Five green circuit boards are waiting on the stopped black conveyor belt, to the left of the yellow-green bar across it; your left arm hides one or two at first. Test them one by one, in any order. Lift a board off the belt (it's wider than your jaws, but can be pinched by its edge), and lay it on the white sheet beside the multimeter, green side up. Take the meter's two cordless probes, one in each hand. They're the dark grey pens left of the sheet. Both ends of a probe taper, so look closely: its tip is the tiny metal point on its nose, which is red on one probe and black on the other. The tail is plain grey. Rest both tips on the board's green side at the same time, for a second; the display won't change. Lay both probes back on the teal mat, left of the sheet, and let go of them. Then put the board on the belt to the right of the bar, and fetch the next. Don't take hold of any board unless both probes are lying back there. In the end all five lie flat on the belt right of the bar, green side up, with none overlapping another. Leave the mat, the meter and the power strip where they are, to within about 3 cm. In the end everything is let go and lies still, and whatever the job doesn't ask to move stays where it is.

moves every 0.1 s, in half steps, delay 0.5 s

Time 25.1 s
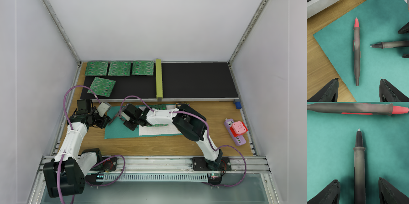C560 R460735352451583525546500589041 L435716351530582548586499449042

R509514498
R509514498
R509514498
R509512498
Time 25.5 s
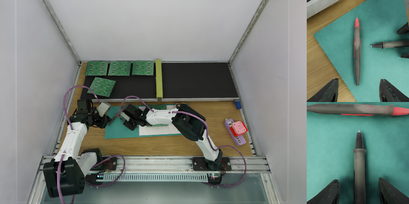C560 R460735352451583525546500589041 L434716351530583548586499449042

R504508499
R504508499
R506508498
R506508498
R506508498
R506508498
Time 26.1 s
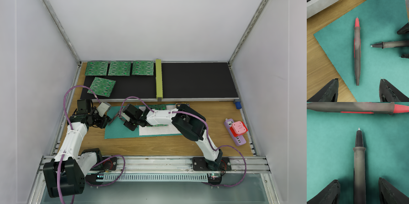C560 R460736352450583526546500589041 L434716351530583548586499449042

R506508498
R506508498
R506508498
R504508499
R503504500499500498460
R500500500500500500460
R512492496493504495478 L499506518505498503500
R525484490489508489489 L500508538512498506500
R540464486479514483489 L505520562519496505500
R554444481473522478489 L514528576524496504500
R559418481468528482490 L520538574521498501500
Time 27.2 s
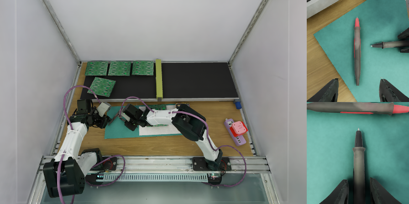C560 R460736352450583526546500589017 L434716351530583548586499449042

R550392483470530488490 L522540570518498501500
R535384493475530497490 L519530559516498500500
R538388500474536503490 L518534542510500500500
R552404502471542505490 L519540528503500498500
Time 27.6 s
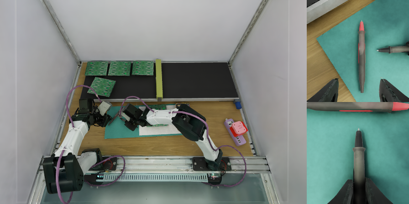C560 R461735352453585524548502588012 L435719355528582550586501450042

R572426502467546503490 L513544510499500498500
R578434502467550503490 L507542499496500498500
R584444497466550502490 L502524496499500498500
R591456490463550498490 L502512499500500500500
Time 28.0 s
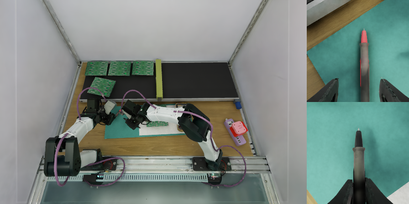C560 R466726348462591518558508581012 L438727362528581551586502449042

R597468485458548495490 L501506502
R598472482457548493490 L501504502
R599472481457548493490 L501504502
R598472476457548493490 L501504502
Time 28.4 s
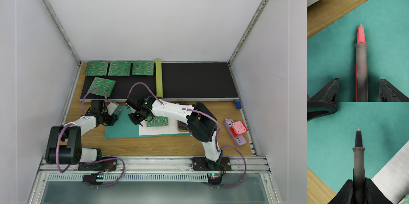C560 R474718350463592514572519566012 L440735362529583547586500449042

R599470473457548493490 L501504502
R597470475457548493490 L501504502
R595470476458548495490 L501504502
R594470477459546497490 L500504500
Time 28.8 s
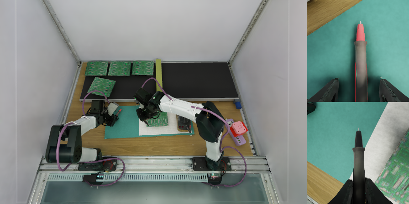C560 R485715350467594506585527545012 L440735362529583547586499449042

R587478488466542502490 L501504502
R576484496474538505490 L501504502
R556488497481528505490 L501504502
R539496495488518504490 L501504502
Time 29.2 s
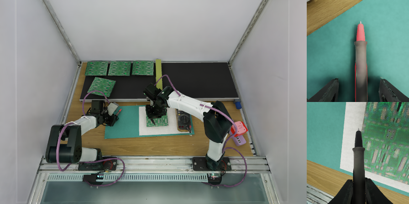C560 R497713349469595497593531520012 L440735362528583547586499449041

R526500495492508503490 L501504502
R523504494497506502490 L500504500
R521502501 L500504500
R518498504 L501504502
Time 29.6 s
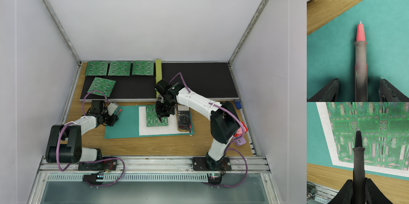C560 R509712351467594491595532497012 L440735362528583547586499449041

R516494498500502503490 L501504502
R517492492498502501490 L500504500
R519494485496500498490 L500504500
R519494485 L501504502
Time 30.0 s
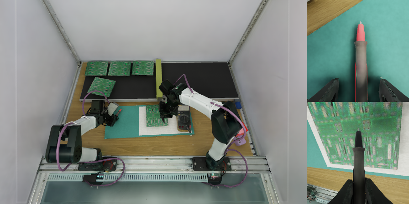C560 R512715351467594490594532491012 L440735362528583547586499449041

R516490488 L500504500
R515488490 L500504500
R514486492 L500504500
R512484493 L501504502
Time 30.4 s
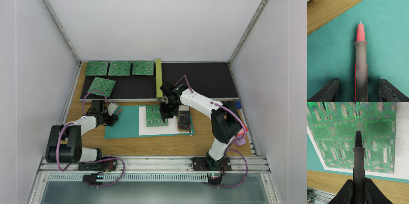C560 R513716351468594490594531490012 L440735362528583547586499449041

R512484493 L501504502
R512486493 L501504502
R511492491 L500504500
R510498490 L501504502
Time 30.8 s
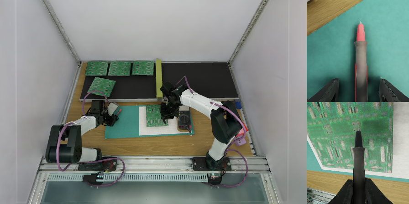C560 R514717350468594489595531490012 L440735362528583547586499449041

R505502491495500497490 L501504502
R502502493 L500504500
L500504500
L501504502
R497500502 L501504502
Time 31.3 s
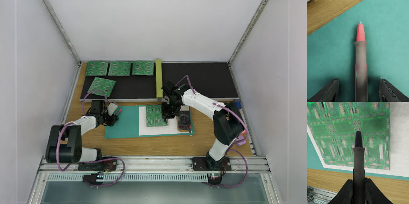C560 R515715350467594490594532490012 L440735362528583547586499449041

R495500504 L501504502
R497500502 L501504502
R497500502 L500504500
R497500502 L500504500
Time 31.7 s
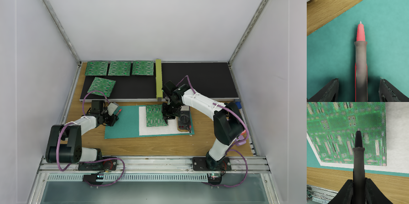C560 R516715349469594488595530489012 L440735362528583547586499449041

R497500502 L501504502
R497500502 L501504502
R497500502 L500504500
R497500502 L500502500500500500460
R497500502 L500500500500500500460
R497500502 L501498479487498500477
R497500502 L503496459474496500489
R497500502 L503476442463492501489
R497500502 L502458428453488501489
R497500502 L506430439453484501490
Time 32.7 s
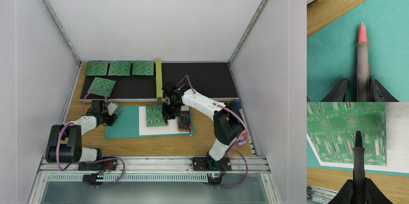C560 R516715349469594488595530489012 L440735362528583548586500450018

R498500504 L509410457458478502490
R498498504 L510418467464480503490
R498498504 L526430472468476502490
L541438478472472499490
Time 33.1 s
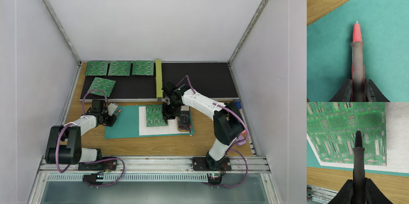C560 R516715349469594488595530489012 L440735359527587541587496451012

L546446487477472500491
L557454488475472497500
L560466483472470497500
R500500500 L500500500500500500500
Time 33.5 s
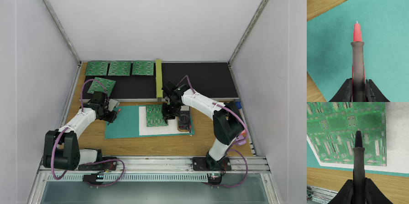C560 R516716349469594488595530489012 L443723356525592529591489459011

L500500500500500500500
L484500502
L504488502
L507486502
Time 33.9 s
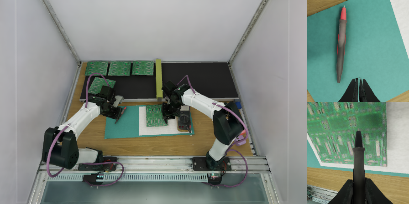C560 R516715349469594488595530489012 L452716356524595522594484469000

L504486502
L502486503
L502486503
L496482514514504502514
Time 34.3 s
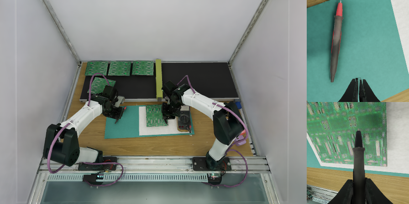C560 R516715349469594488595530489012 L452718355523595520595483472000

L490478526527506502507
L479472529541510503513
L471474525549514504505
L465484507548518506518
L464488503545518505513
L472492504535514506508
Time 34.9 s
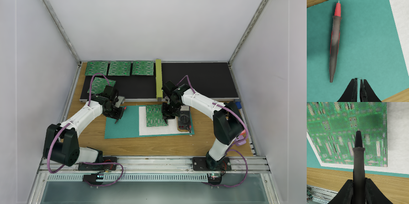C560 R516715349469594488595530489012 L453717356523595521594483471006

L480496503527512505509
L484500502521510504508
L482506496515508503505
L485506494512506503500
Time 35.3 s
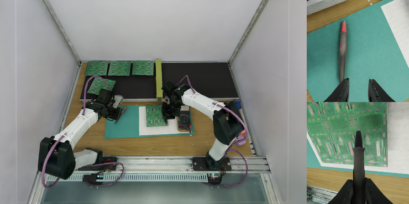C560 R516715349469594488595530489012 L450714357526588539592490462022

L489506493508506501500
L493510491503504500500
L491512489
L495512491
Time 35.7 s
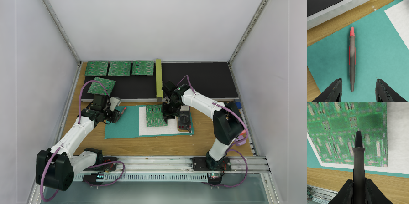C560 R516715349469594488595530489012 L447713357526584549590497457034

L497510492
L498508494
L498508494
L498508494
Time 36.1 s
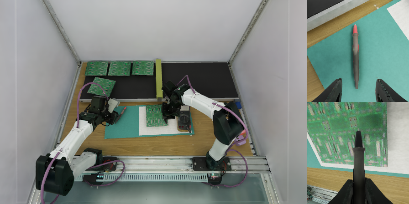C560 R516715349469594488595530489012 L445713356525582551590500456034

L499506496
hold
hold
hold
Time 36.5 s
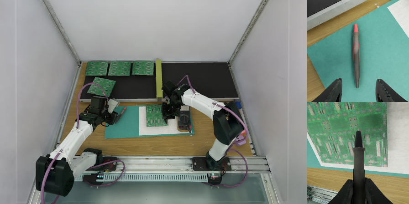C560 R516715349469594488595530489012 L445713355525582551589501455034

hold
L505502519507498499500
L508504537513498500500
L514516557517496499500
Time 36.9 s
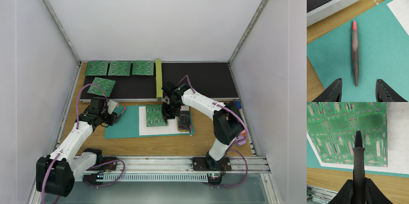C560 R516715349469594488595530489012 L445714354526582550589500455034

L518528572519496498500
L521546572513494500500
L522550567510494500500
L518536555510494500500
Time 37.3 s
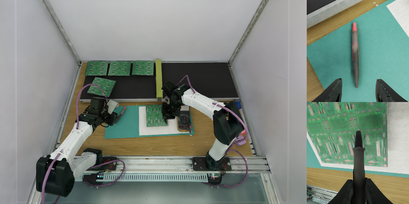C560 R516715349469594488595530489012 L445714355526581552589500455034

L510530538506494501500
L505526526504494502500
L506530518500494503500
L505530509497496502500
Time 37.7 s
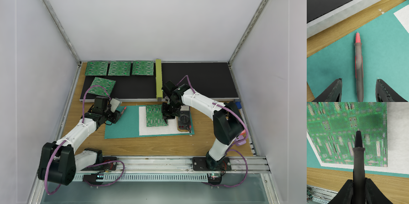C560 R516715349469594488595530489012 L447721363527580554589501454034

L501526504497496502500
L498522501497496502500
L496522498495494504500
L495524497494494502500
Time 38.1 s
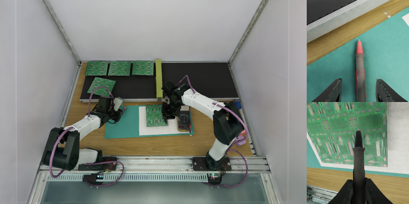C560 R516715349469594488595530489012 L449727367527579555589501454034

L495522497495494504500
L495520494492496503500
L494518492492496503500
L493514495492496503500
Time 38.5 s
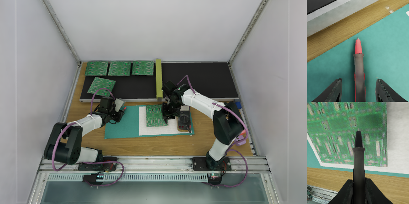C560 R516715349469594488595530489012 L450731367527580554589501454034

L496512495494496505500
L498512494492496503500
L498512494495496504500
L495512497495496504500
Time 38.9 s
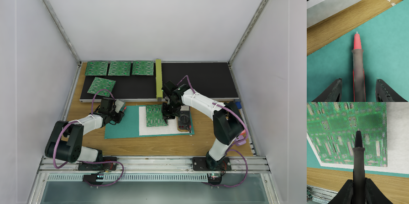C560 R516715349469594488595530489012 L449733367527581552589500454034

L496512495495496504500
L495510497495496504500
L498506497
hold
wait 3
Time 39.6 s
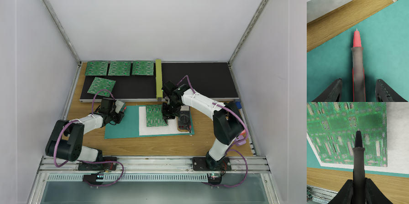C560 R516715349469594488595530489012 L449734366526582551589500455034

hold
hold
hold
hold
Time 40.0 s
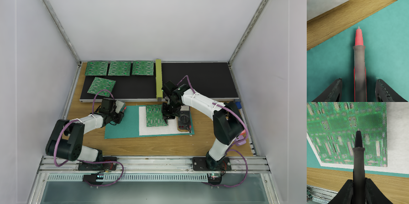C560 R516715349469594488595530489012 L449735366525582551590500456034

hold
L500500503
L500504503
L500504503
